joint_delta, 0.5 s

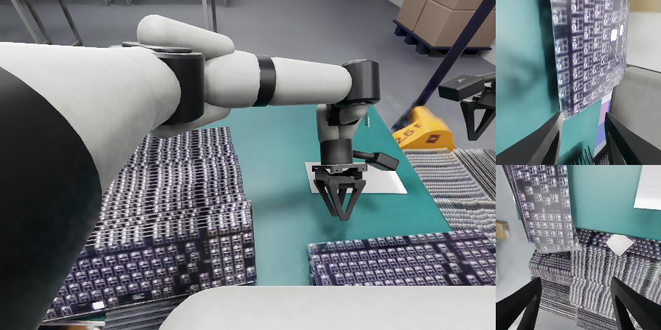R joints -94 70 -85 -87 11 5 -99, 395 -370 204, -34 -1 -94, 94 2 -34, 59. L joints -73 -2 -75 -80 26 75 -93, 320 -116 91, -71 -6 -70, -70 -6 71, 35. Torso joints 520. Base. Camera 65 60 481, 70 -1 -72, 0 -100 1

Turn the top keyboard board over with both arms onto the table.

R500500500500500500500501 L551482466527556485612501 B500500500
